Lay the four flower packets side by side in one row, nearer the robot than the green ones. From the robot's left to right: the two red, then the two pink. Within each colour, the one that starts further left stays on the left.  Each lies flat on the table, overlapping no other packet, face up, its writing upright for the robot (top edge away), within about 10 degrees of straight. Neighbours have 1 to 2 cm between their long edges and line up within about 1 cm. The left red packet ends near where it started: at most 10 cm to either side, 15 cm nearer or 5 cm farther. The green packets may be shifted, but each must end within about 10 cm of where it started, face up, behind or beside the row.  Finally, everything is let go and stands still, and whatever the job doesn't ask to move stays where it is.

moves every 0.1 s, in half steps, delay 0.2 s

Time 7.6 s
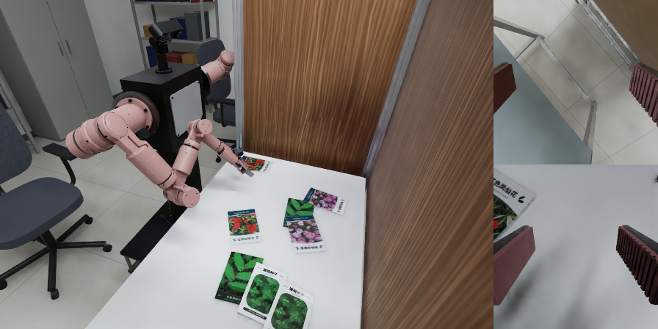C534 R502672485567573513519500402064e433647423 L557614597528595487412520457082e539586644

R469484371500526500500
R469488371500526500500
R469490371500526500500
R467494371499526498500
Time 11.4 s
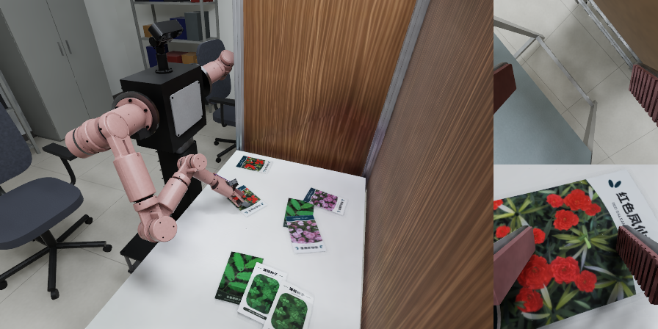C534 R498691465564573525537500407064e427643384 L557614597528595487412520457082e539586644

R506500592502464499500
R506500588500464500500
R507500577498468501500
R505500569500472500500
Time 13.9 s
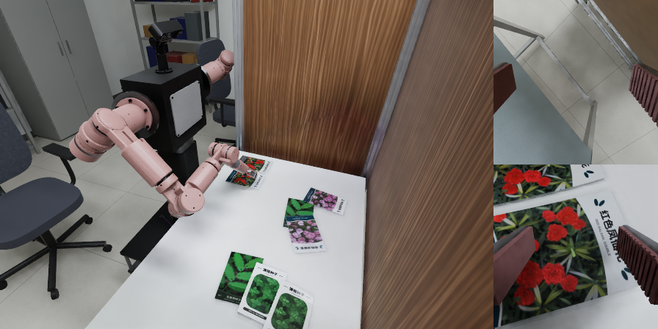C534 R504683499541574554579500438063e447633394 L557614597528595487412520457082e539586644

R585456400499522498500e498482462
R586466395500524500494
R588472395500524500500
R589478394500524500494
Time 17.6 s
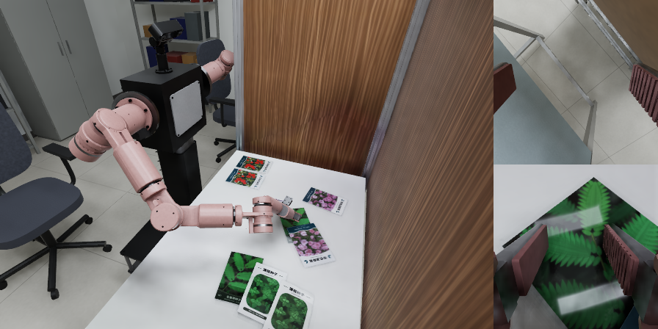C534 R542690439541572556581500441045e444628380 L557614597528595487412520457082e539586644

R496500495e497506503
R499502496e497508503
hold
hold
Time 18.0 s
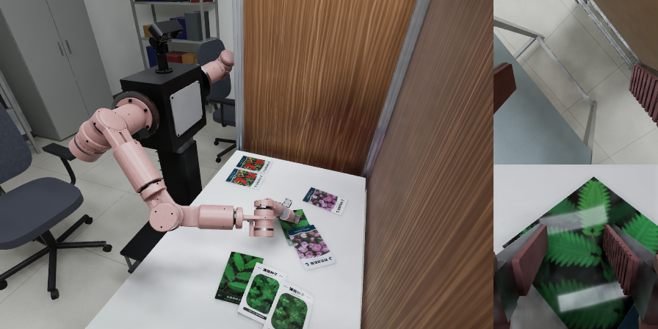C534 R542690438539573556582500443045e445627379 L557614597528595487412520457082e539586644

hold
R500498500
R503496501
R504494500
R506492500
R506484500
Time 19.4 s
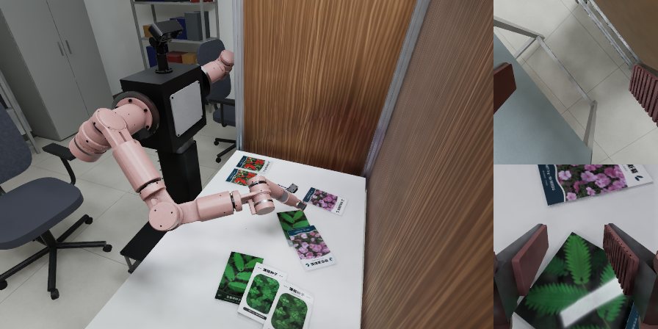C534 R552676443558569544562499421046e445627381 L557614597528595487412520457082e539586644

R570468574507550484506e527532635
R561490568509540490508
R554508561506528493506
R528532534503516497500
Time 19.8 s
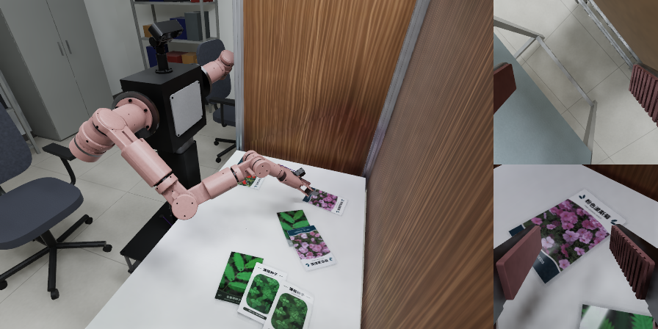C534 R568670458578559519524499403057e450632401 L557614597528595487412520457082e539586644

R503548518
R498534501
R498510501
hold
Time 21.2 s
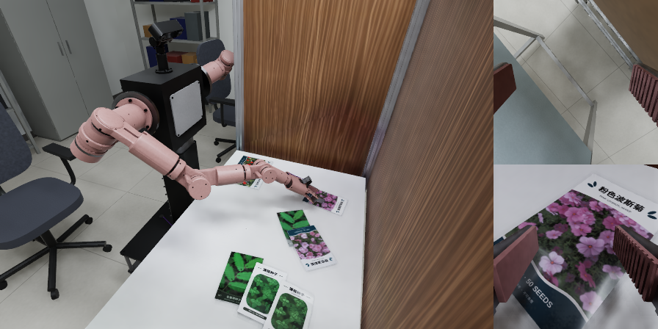C534 R579689464581557514517500401060e455628422 L557614597528595487412520457082e539586644

R501514502
R499510503
R496508501500496500500
R492506501
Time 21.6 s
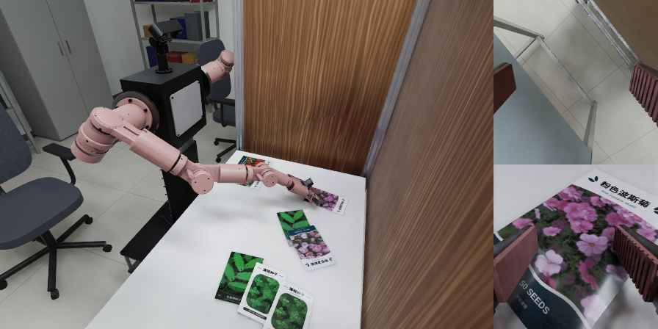C534 R581690464582556514517500401060e456626424 L557614597528595487412520457082e539586644

R481506501499492503500
R473504502499486503500
R460504501500478504500
R447506502498474507500
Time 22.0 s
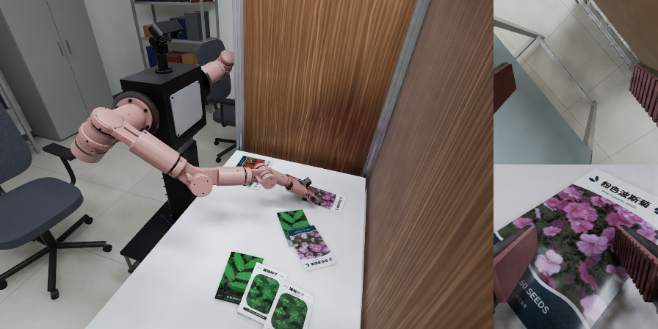C534 R578690467580557520525500403060e454629418 L557614597528595487412520457082e539586644

R438506501497470510500
R430506502495464510500
R424506498492464514500
R421506497491464514500
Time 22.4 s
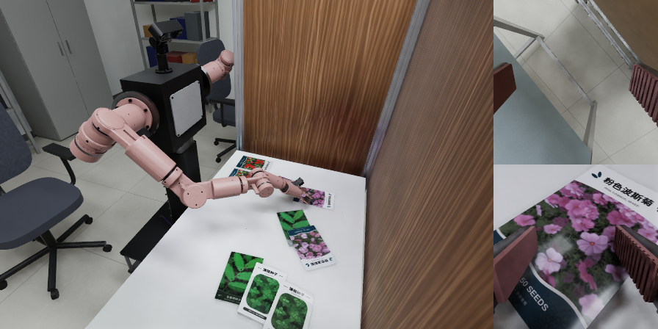C534 R567690469571561535544500410061e451632406 L557614597528595487412520457082e539586644

R414504493492464512500e483502451
R408504491492466512500e478506450
R407504487494472507500
R406504485496476506500
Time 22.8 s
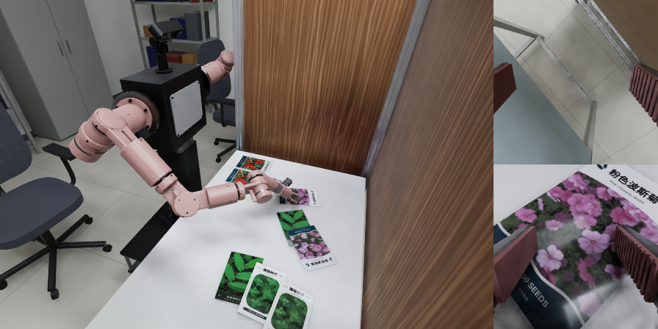C534 R549691469553569548567500426061e448631393 L557614597528595487412520457082e539586644

R403504482497482503500
R405504482498488501500
R407506483499498503500
R410506484
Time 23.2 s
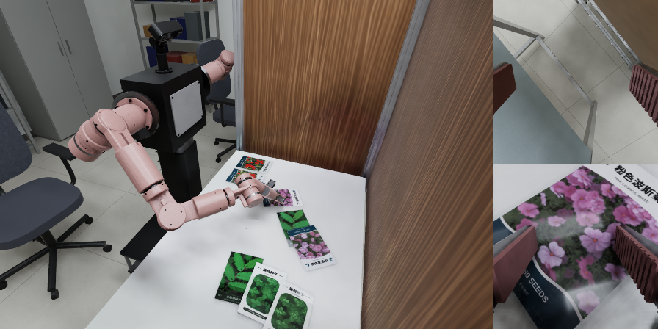C534 R529691466543572554579500438061e441632381 L557614597528595487412520457082e539586644

R418506487498508501500e440518463
R423506489498514501500e441522476
R428502498500516500500
R434502500500518500500
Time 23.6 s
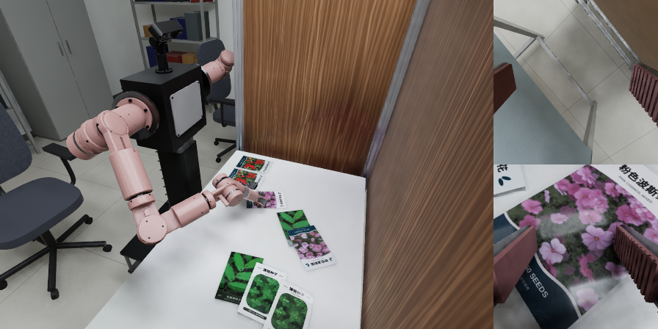C534 R509691464545572552576500434061e429635372 L557614597528595487412520457082e539586644

R436500508500518500500
R438502511501520502500
R442500516501520502500
R443500520500520500500
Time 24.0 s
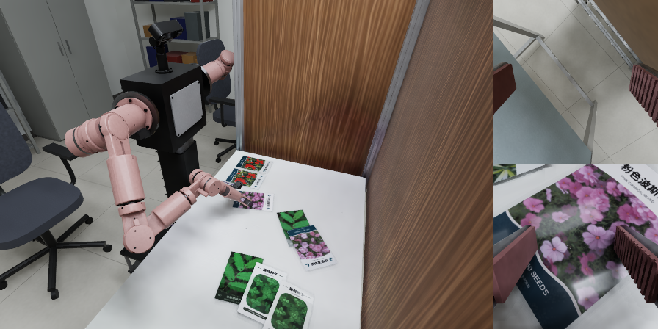C534 R497691464552573545566499425061e420640372 L557614597528595487412520457082e539586644

R446500526500520500500
R447500529501518502500
R455500528503516501500
R462500524502514499500e450532558
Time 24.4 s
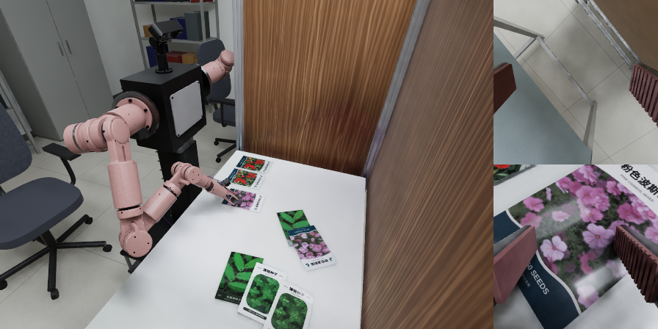C534 R487691467558573536553499415061e411649381 L557614597528595487412520457082e539586644

R468502521501510502500
R472504517501508502500
R485500510500506500500
R488500509
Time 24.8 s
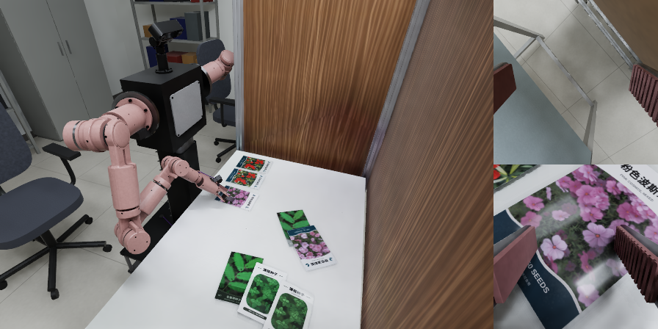C534 R480691472562573531545499411061e403655392 L557614597528595487412520457082e539586644

R495500504
hold
hold
hold
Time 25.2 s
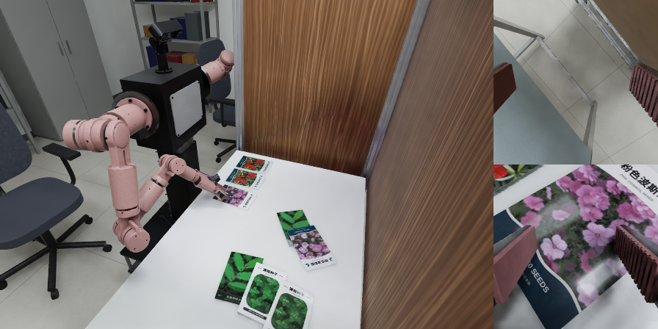C534 R478691473562573529543499410061e401656395 L557614597528595487412520457082e539586644

R500502506500496500500
R504502509500492500500
R506500510500490500500
R506500510500490500500
R507498506
R505496502
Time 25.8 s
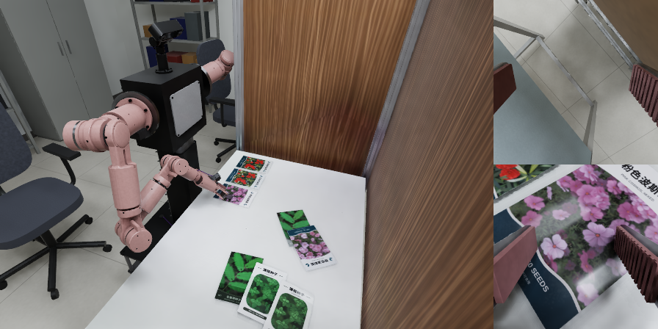C534 R478691476560573534549500413061e403656393 L557614597528595487412520457082e539586644

R506492504
R506490504
R505484502e522496502
R503478503e524496501
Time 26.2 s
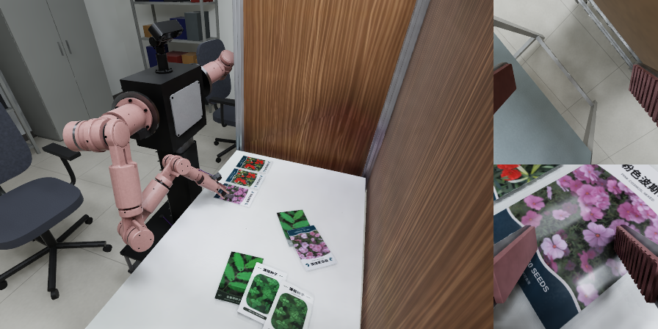C534 R479691476559573534550500413061e406655393 L557614597528595487412520457082e539586644

R518466491
R531458479500498500500
R556452457500492500500
R577448440499488498500
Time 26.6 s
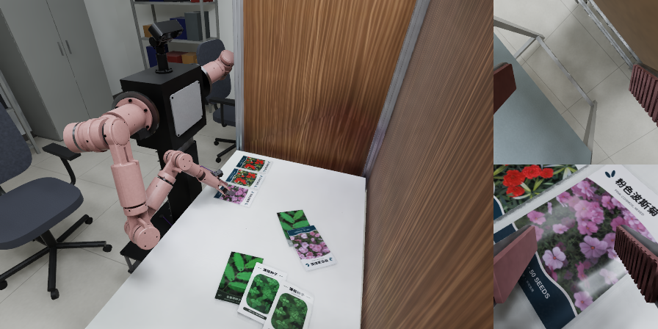C534 R482684474558574534550501414061e413652390 L557614597527595487412520457082e539586644

R595452424499488498500
R600458420499486498500
R602466415499486498500
R604472414499488498500
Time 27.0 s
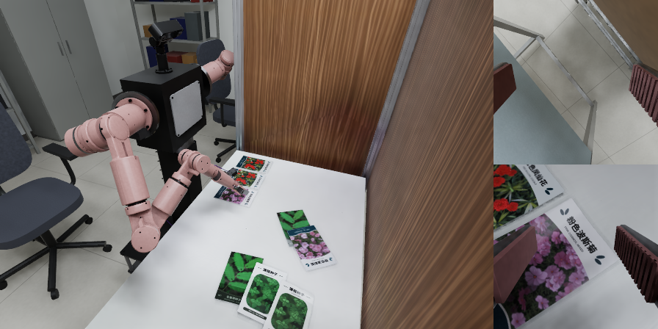C534 R499675461554573541560501420061e425641377 L557614597527595487412520457082e539586644

R603476412500488500500
R602478415500488500500
R601484417500488500500e538474504
R600488420500488500500e547480520
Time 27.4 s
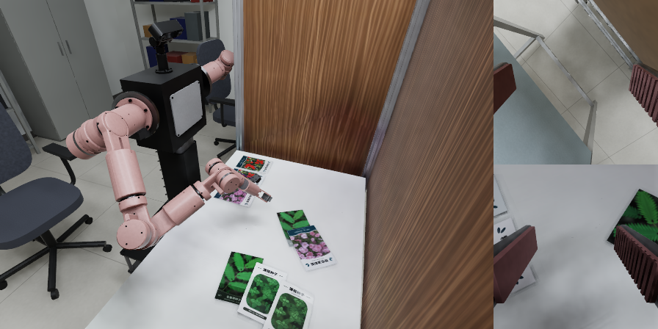C534 R521670444549573547569501427061e432630368 L557614597527595487412520457082e539586644

R583506437503492501500
R568520450502494499500
R537538473
R510546494
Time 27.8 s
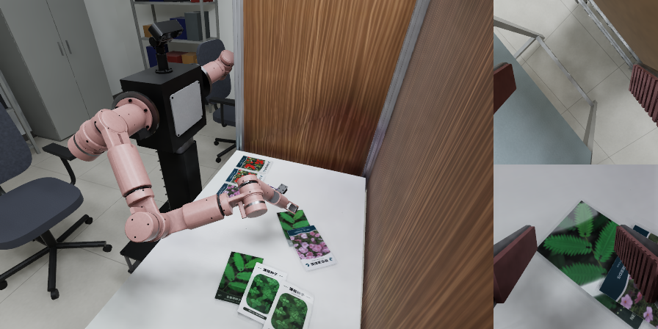C534 R537671430546573550574500432061e438626370 L557614597527595487412520457082e539586644

R499530503
R498508501
hold
hold
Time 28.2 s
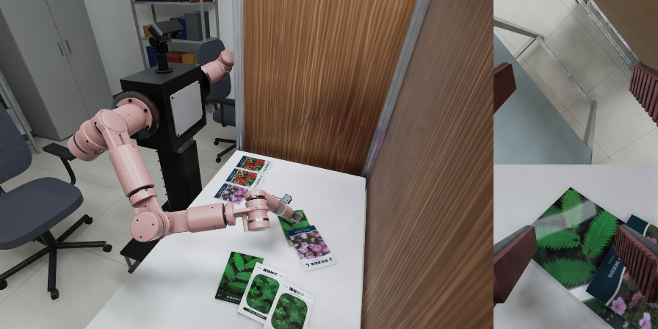C534 R540678428546573551574500433061e439628372 L557614597527595487412520457082e539586644

hold
R506514509
R510528515
R516540524501502502500
R520548529
R517544528
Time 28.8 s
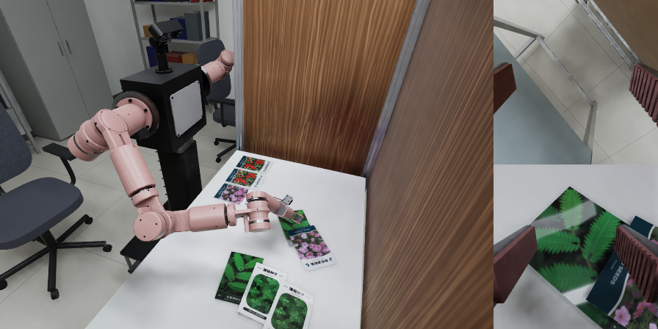C534 R542681430546573550574500432061e440629375 L557614597527595487412520457082e539586644

R512536521500502500500
R507526512
R502518506
R501510502
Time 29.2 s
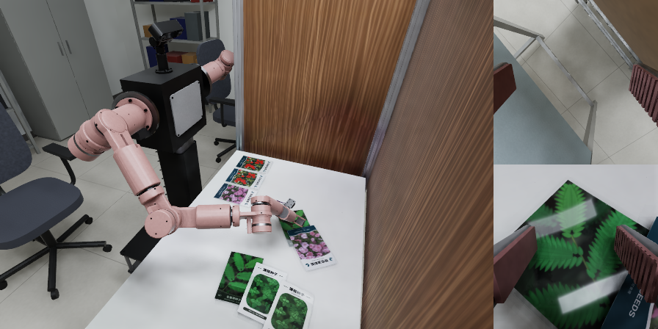C534 R546690435547573550573500431061e443632381 L557614597527595487412520457082e539586644

R500506500
R501502504
R504500511
R509500524500502500500
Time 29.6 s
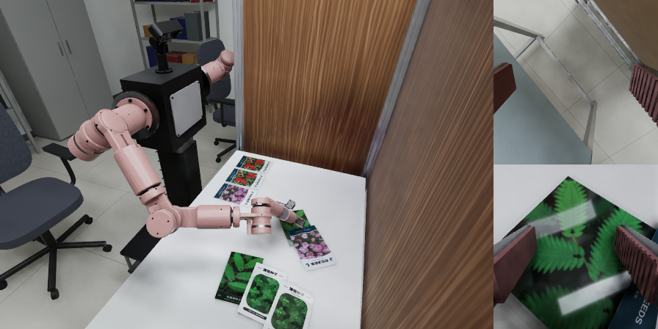C534 R546691435547573550573500431061e443632383 L557614597527595487412520457082e539586644

R513500534
R519502548500504500500
R526500561
R528500573501504497500
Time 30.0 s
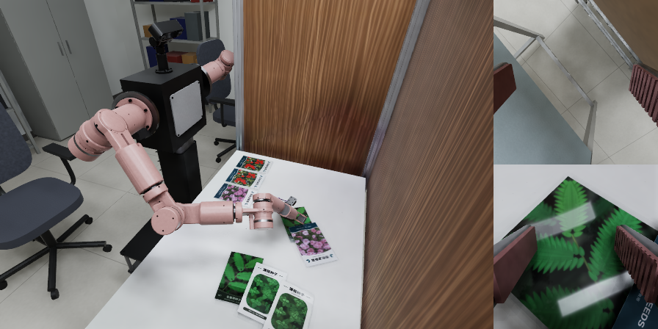C534 R549691441548573549571500430061e445632386 L557614597527595487412520457082e539586644

R531500578505506496500
R526502571505504496500
R525500563506504493500
R519500548505504496500e505510545
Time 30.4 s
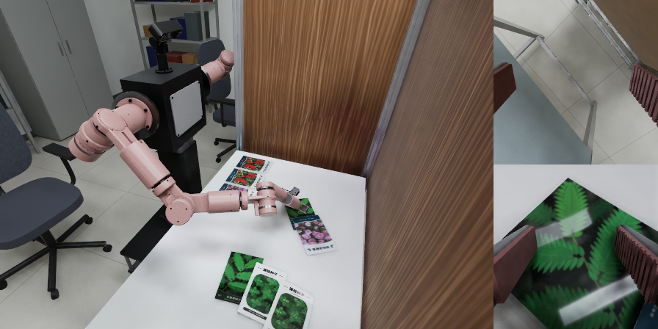C534 R556691457552570548568500427061e449632397 L557614597527595487412520457082e539586644

R513502540e505504539
R508502527502502499500
R504502516
R500502506
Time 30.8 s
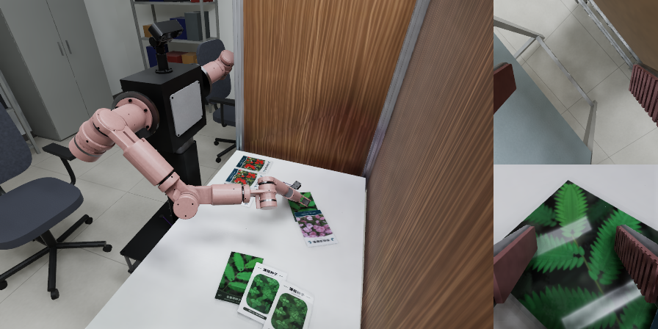C534 R559691465555568549567500426062e451633405 L557614597527595487412520457082e539586644

hold
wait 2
R503498501
R503496503
R505492502
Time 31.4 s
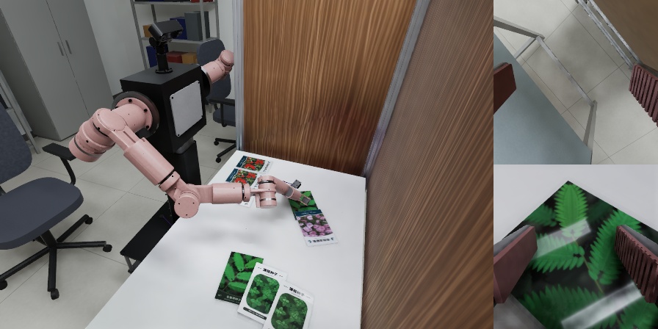C534 R560691466555568549566500425062e451633406 L557614597527595487412520457082e539586644

R507490502
R505484502
R503478501
R505466490500508500500
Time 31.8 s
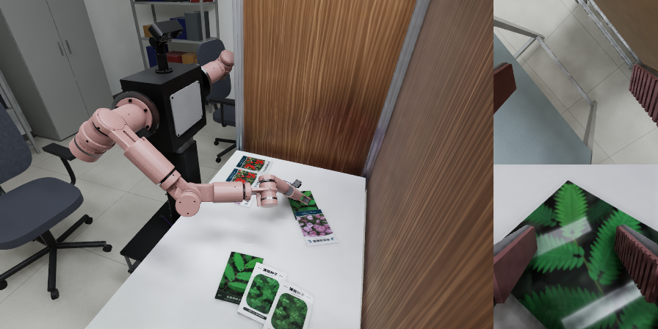C534 R560690466554568549566500425062e452632406 L557614597527595487412520457082e539586644

R504456477499516498500
R504452455497534499500
R506452440497550499500
R507454431499554496500
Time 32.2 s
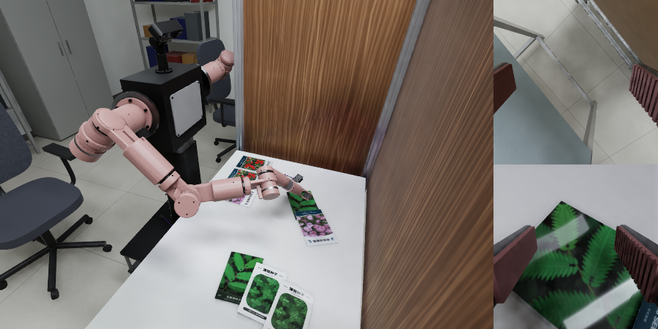C534 R561681462561569540554502416062e451632403 L557614597527595487412520457082e539586644

R507458424499556498500
R507466420499558498500
R509468424499558498500e503508551
R506476422500558500500e508500559
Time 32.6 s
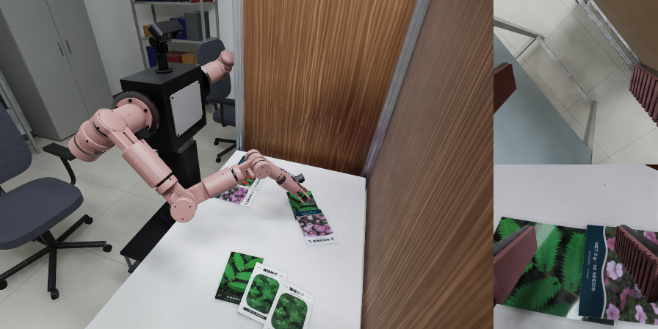C534 R562673444572569509513500401062e449634404 L557614597527595487412520457082e539586644

R504478423500560500500
R505494429499546498500
R506506438499534498500
R504532460500518500500
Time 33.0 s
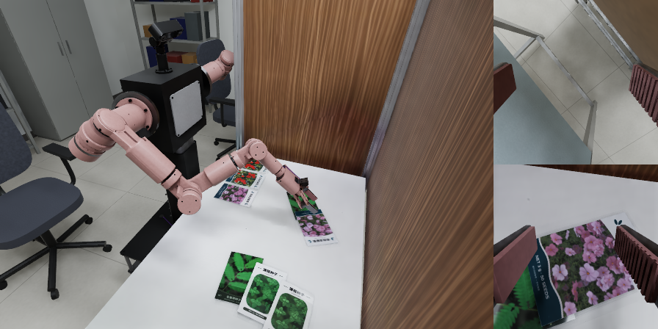C534 R564669428571568480472500404061e451634413 L557614597527595487412520457082e539586644

R502550493
R498534501
R498510501
hold
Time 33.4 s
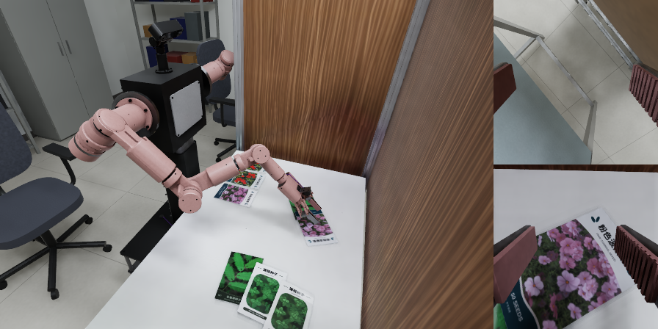C534 R563678422568569474464499407062e451634415 L557614597527595487412520457082e539586644

hold
R507512497504502499500
R514524492507502497500
R518538485511504496500
R522544480515506494500
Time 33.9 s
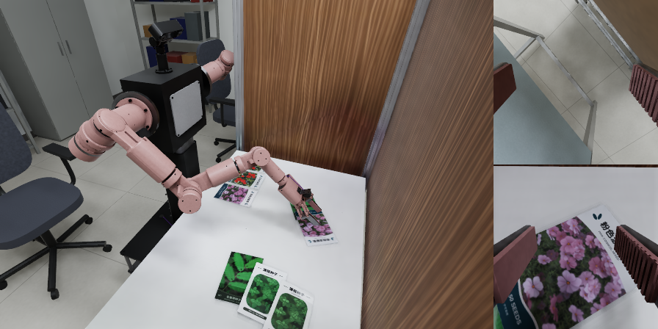C534 R565679422569568475464503407062e450635415 L557614597527595487412520457082e539586644

R519542482512504497500
R514538486507504497500
R508526493
R503520497
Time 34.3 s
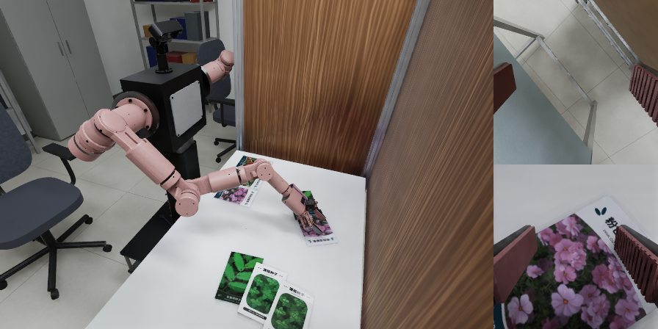C534 R569687419571568479461512408062e450635414 L557614597527595487412520457082e539586644

R502510499
R498508501
R494504496
R492502490503500501500
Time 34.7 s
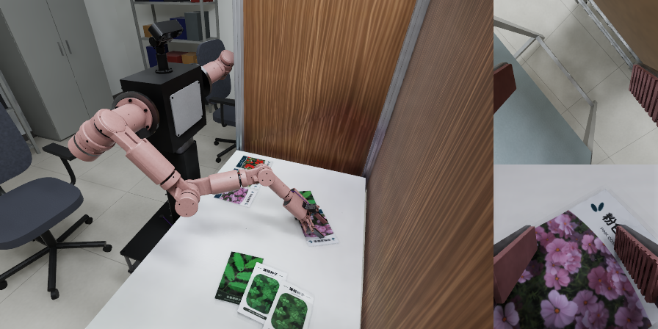C534 R571689418571567478461512409062e449636414 L557614597527595487412520457082e539586644

R481504484
R474504472501500504500
R461504460500496506500
R451504451498496507500
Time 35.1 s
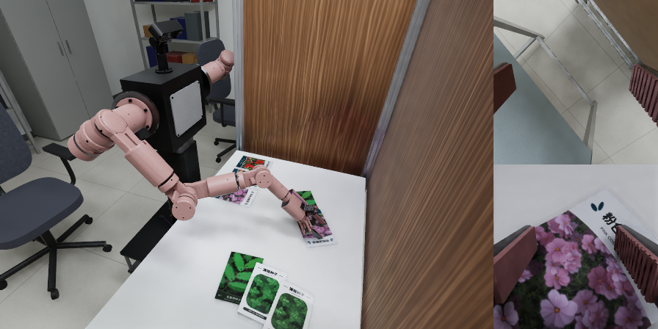C534 R567689415571568480462513409061e446638410 L557614597527595487412520457082e539586644

R442514445487492511500
R440514451477488513500
R440510461486484508500
R440506472497480503500
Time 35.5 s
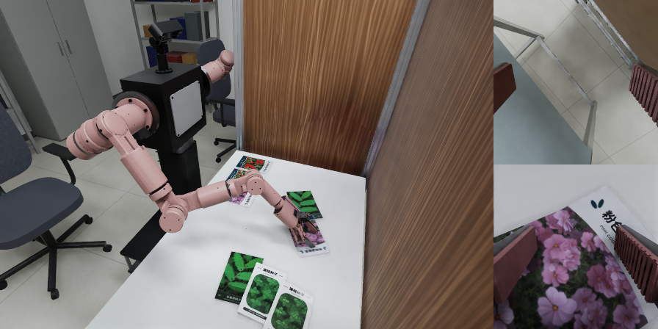C534 R558690406568571479466505406062e441642400 L557614597527595487412520457082e539586644

R433506483501474502500
R429504495501470502500
R424502515499468503500e430502431
R421502529499464503500e433498438
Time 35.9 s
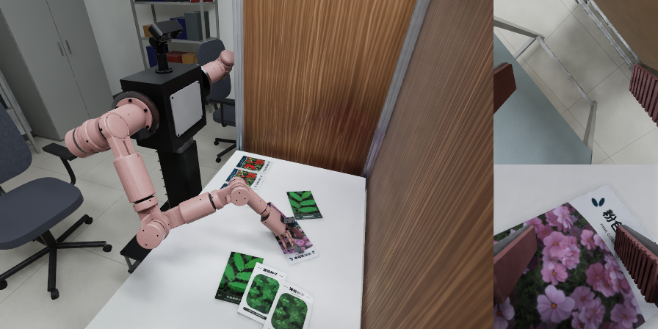C534 R545691403569572489484501401062e430644385 L557614597527595487412520457082e539586644

R421502544501462502500
R419502551500464500500
R417504556500464500500
R415504557501464502500
